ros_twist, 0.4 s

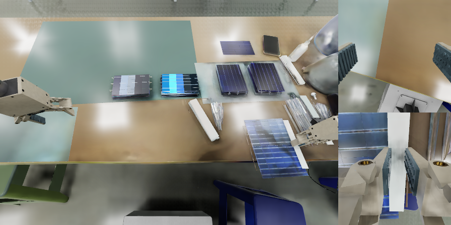R 537 -475 20, 0 0 -100, 0 -100 0, 14. L 580 338 134, 16 6 -98, 34 -94 0, 76. Base. Head 0 62. Camera 382 0 542, 47 0 -88, 0 -100 1

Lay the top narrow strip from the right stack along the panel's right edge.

right_twist: {linear: {x: -0.003, y: 0.008, z: 0.000}, angular: {x: 0.00, y: 0.00, z: 0.02}}
right_gripper: {position: 0.011}
left_twist: {linear: {x: 0.000, y: 0.000, z: 0.000}, angular: {x: 0.00, y: 0.00, z: 0.00}}
left_gripper: {position: 0.076}
cmd_vel: {linear: {x: 0.000, y: 0.000}, angular: {z: 0.000}}
head: {pan: 0.00, tilt: 0.00}
